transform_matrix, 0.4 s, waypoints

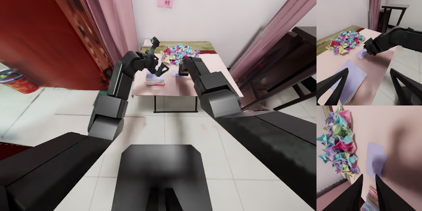R 804 -161 64, 67 -5 -74, -74 3 -67, 29. L 665 4 214, 50 -75 -44, -83 -55 0, 100. Base. Camera 216 23 526, 50 0 -86, 0 -100 0
right matrix: -0.056 -0.739 0.672 0.804 -0.998 0.027 -0.053 -0.161 0.021 -0.673 -0.739 0.064; gripper: 0.029
left matrix: 0.241 -0.834 0.496 0.665 -0.369 -0.551 -0.748 0.004 0.898 -0.002 -0.441 0.214; gripper: 0.100
base: 0.000 0.000 0.000

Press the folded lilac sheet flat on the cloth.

right matrix: -0.056 -0.693 0.719 0.763 -0.998 0.031 -0.048 -0.181 0.011 -0.720 -0.694 0.113; gripper: 0.097
left matrix: 0.240 -0.840 0.487 0.665 -0.377 -0.543 -0.750 0.003 0.895 -0.003 -0.447 0.214
base: 0.000 -0.001 0.000
